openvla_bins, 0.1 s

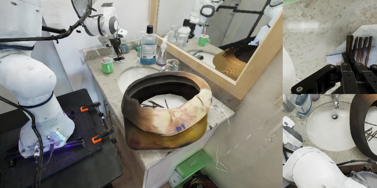R -165 -272 1052, 8 67 74, -49 -62 61, 5. Camera 565, 3 -72 -69

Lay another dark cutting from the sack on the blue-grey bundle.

128 128 128 127 128 128 1
